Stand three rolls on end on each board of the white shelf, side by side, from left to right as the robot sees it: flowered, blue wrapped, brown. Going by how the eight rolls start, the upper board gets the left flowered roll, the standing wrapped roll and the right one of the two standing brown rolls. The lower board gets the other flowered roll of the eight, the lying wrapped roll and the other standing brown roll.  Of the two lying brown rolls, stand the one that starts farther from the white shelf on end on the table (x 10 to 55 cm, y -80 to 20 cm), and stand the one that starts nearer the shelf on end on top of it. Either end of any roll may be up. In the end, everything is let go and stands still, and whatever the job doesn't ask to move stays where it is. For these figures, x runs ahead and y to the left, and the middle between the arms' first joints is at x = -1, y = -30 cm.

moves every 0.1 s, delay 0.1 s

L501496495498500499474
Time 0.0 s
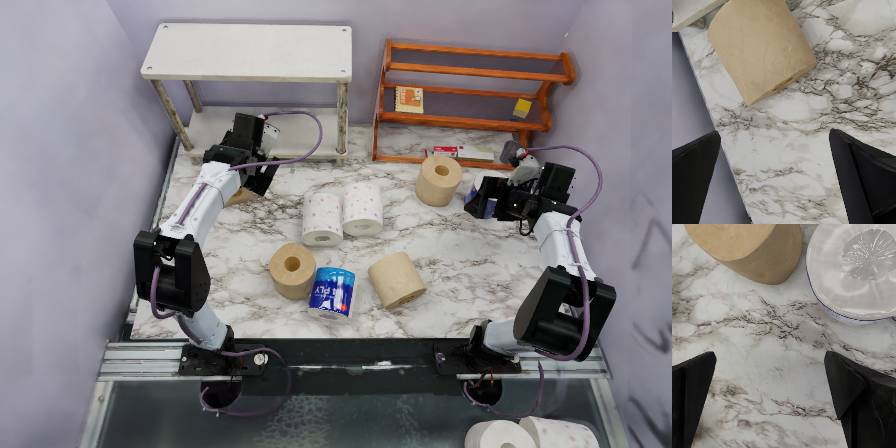C561 R590702379469564571594532513090 L436693397481577561585544472090

L502493491496500499474
L510484482498500495481
L519473477502501491500
L532466465509503484500
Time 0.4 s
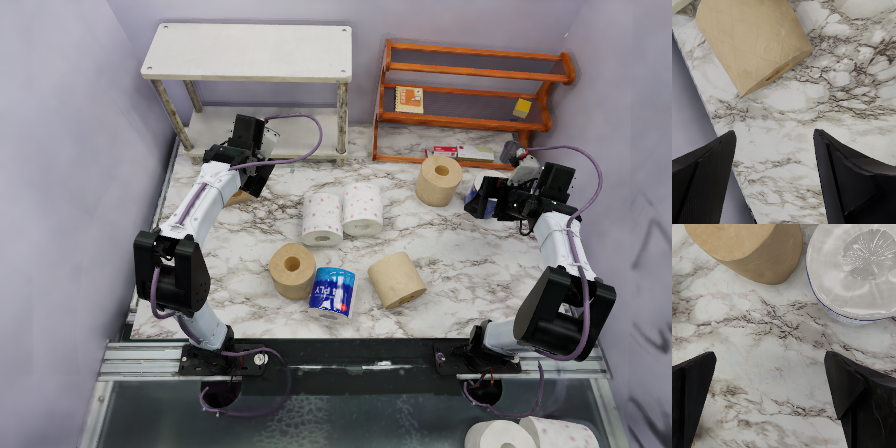C561 R590702379469564571594532513090 L436695392482581556586541469064

L542462453515505479500
L546469437518507475500
L548476433520508471500
L549484435522510467500
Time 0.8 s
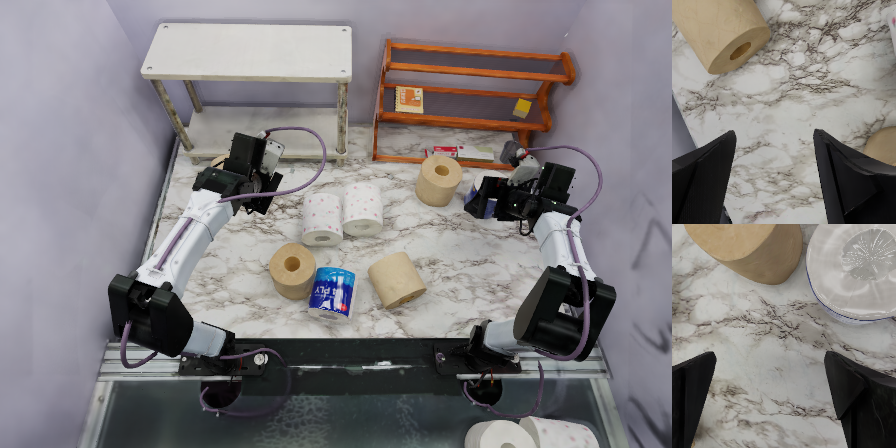C561 R590702379469564571594532513090 L446688376498577564589530467064

L549487436524512463500
L544494445525514463500
L539499453525514465500
L527511473519510475500
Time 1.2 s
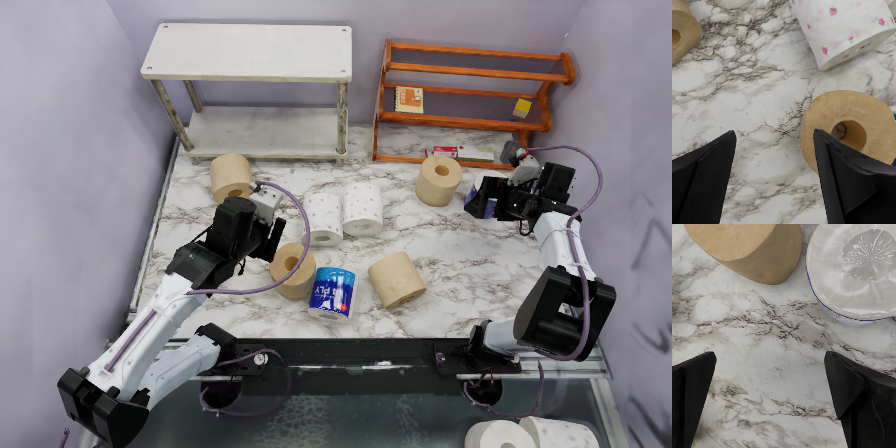C561 R590702379469564571594532513090 L456690351528561574590510458064

L518520488513506484500
L510519500507502492500
L505517502504501496500
L506500504505501496500
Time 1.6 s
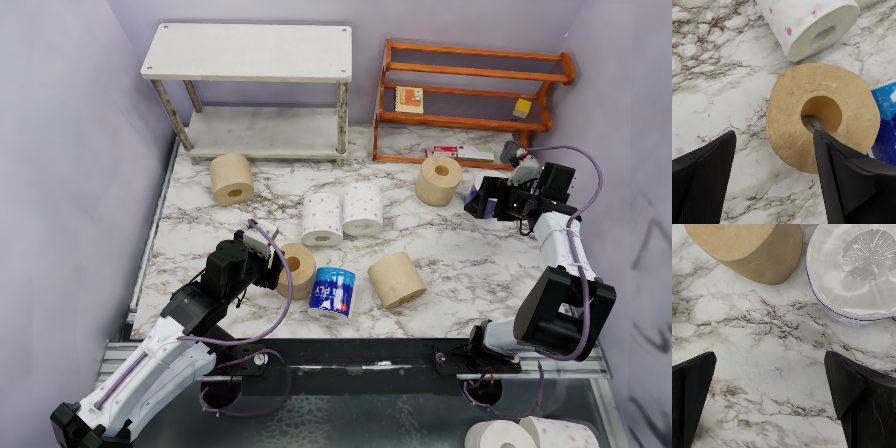C561 R590702379469564571594532513090 L459701344539551576588502453064

L507491506506501495500
L507486507506501495500
L507487506506501496500
L507488506505501496500
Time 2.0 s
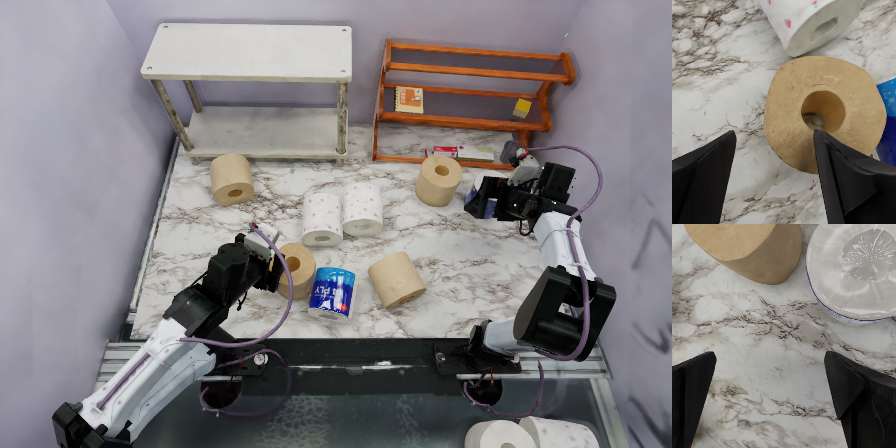C561 R590702379469564571594532513090 L459703344539551576588502453064

L506488506505500496500
L506489505505500496500
L504492503503500497500
L502495502
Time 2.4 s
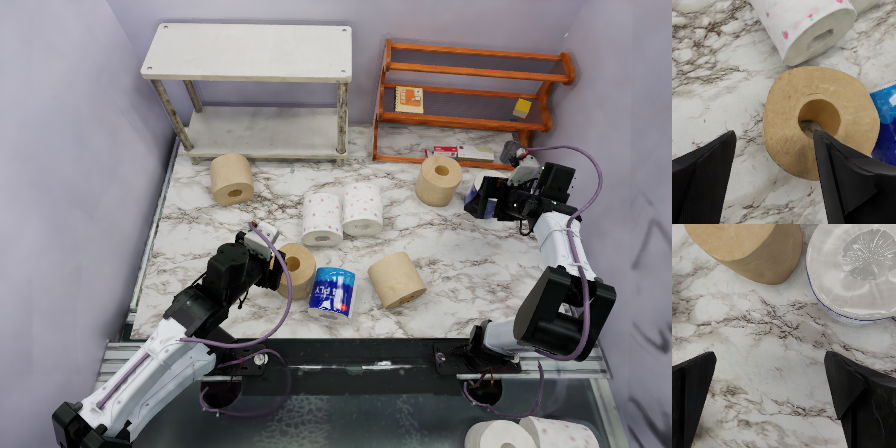C561 R590702379469564571594532513090 L460701345541547578588501453064

hold
hold
hold
hold
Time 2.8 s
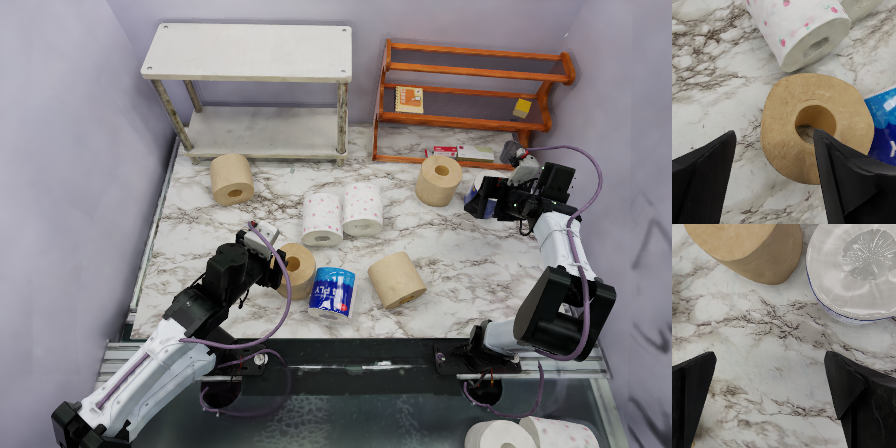C561 R590703379469564571594532513090 L461700345542546578588501452064

L503497504501500500500
L506494509503499499500
L508497511503500498500
L509501512503500498500
L507511509503500498500
L505521505
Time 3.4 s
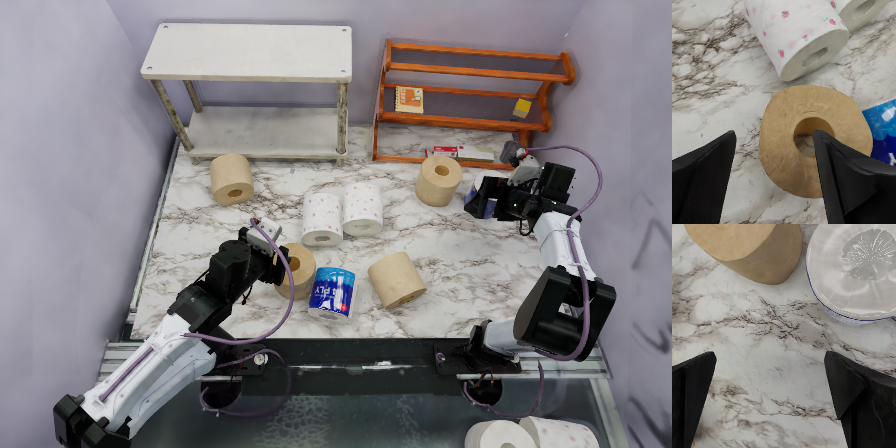C561 R590703379469564571594532513090 L463699348543544579588500453064

L502527502
L501526501501500500500
L501521501500500501500
L500519501498500502500
